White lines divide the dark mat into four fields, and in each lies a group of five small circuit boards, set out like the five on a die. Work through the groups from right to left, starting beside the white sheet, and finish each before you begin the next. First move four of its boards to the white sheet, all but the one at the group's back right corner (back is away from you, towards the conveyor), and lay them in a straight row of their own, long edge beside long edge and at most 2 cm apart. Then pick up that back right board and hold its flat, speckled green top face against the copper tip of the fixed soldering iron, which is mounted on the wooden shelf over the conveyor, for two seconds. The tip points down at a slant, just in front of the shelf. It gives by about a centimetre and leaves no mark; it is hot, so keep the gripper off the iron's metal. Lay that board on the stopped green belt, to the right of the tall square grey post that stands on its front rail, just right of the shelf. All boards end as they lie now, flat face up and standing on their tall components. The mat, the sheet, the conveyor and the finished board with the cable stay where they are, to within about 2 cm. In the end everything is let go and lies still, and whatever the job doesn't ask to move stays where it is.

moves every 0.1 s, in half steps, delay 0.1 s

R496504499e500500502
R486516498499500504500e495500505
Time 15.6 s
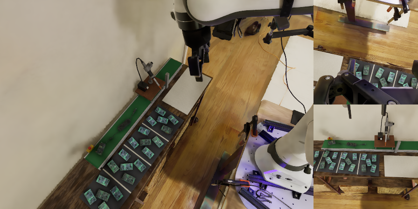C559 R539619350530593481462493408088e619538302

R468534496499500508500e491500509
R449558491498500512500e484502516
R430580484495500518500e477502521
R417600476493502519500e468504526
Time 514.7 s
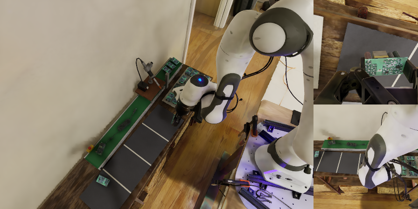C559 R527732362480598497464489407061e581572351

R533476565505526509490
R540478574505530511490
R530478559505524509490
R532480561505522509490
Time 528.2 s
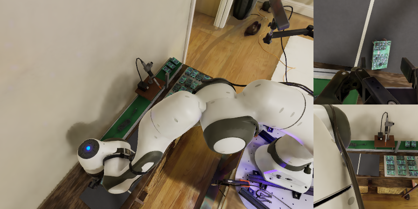C559 R436734287489599490461486409058e543608307

R486516488498508498500
R486514488498506498500
R488516486498506500500
R486514488
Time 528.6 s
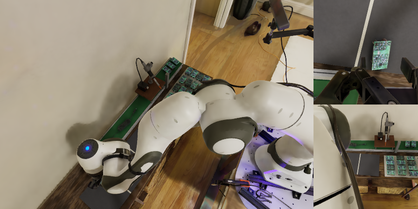C559 R436735286490599489460486409058e542609307

R487508494
R486500500
R491496505
R495492505
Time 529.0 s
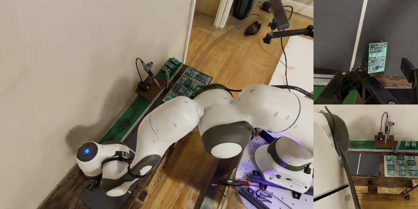C559 R434736284489599489458485410058e542612306

R501494504
R503496505
R506498503
R506498503
R506498503
R506498503
R506498501
R506498501
R506498499
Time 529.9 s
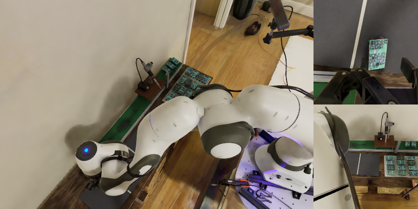C559 R434736285489599489458485410058e542612306

R506498499
R506498499
R504496501
R504496501
R502496500
hold
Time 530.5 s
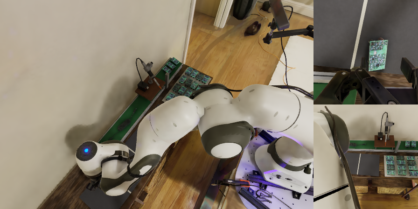C559 R434736285490599489458486410058e542612306

hold
hold
hold
hold
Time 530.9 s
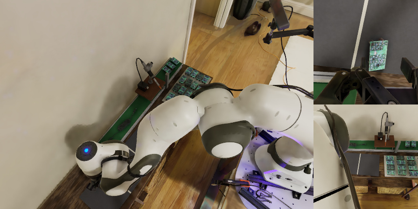C559 R434736285490599489458486410058e542611306

R492516499
R488530498
R486530498
R486540498
R482542497
R478542497
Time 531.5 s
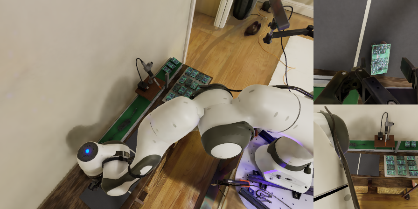C559 R436738285491599489458487410058e542612305

R476534497
R476532497
R476530499
R478530499
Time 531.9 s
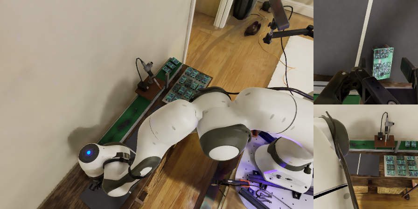C559 R436741285491599489458487410058e542615305

R482528499
R488526500
R486522500
R484518500
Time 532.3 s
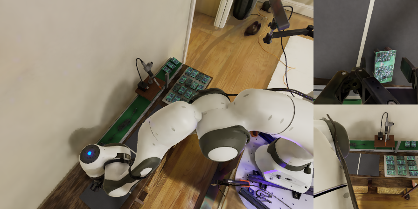C559 R436743285492599489458487410058e541617305

R482516499
R482514499
R482514499
R482514499
R484514500
R484510500
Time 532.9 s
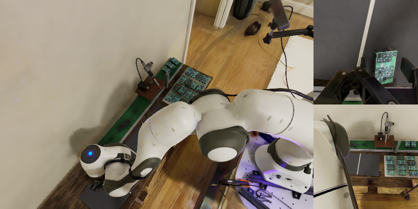C559 R436744285491599489458486411059e541618305

R488506498
R492502499
R496498499
R500496500
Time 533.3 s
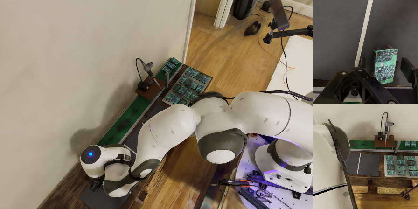C559 R434746285489599489458486410059e541621304

R502496500
R504496501
R504498501
R504498501
R504498501
R504498501
R504498501
R504498501
R504498501
R504498501
R504498501
R504498501
R504498501
R504496501500500498460
